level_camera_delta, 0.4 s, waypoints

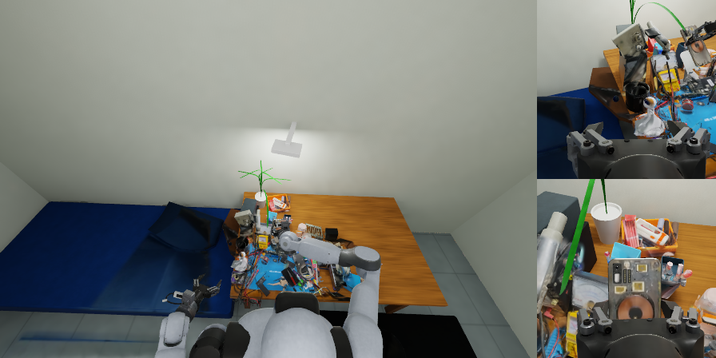R 104 1173 678, -8 74 67, 99 -2 14, 73. L -244 1103 360, 25 56 79, 95 1 -31, 90. Camera 1364, 2 72 69, 100 -3 0

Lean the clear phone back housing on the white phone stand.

R497533534504501499459
